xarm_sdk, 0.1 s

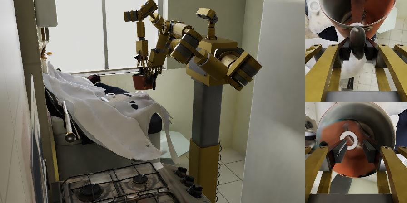R 354 -82 335, 1 21 -98, 17 -96 -20, 37. L 339 1 333, 7 -44 -90, -99 -17 1, 25. Camera 936 1678 854, -32 -88 -34, -94 34 0
right.set_servo_cartesian([353.9, -81.7, 334.8, -168.2, -2.6, 9.3])
right.set_gripper_position(346)
left.set_servo_cartesian([338.9, 1.0, 333.2, 179.7, -26.3, -80.1])
left.set_gripper_position(234)

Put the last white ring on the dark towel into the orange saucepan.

right.set_servo_cartesian([362.2, -92.5, 382.1, -168.9, -3.7, 9.2])
right.set_gripper_position(355)
left.set_servo_cartesian([338.9, 1.0, 333.1, 179.7, -26.3, -80.0])
left.set_gripper_position(0)
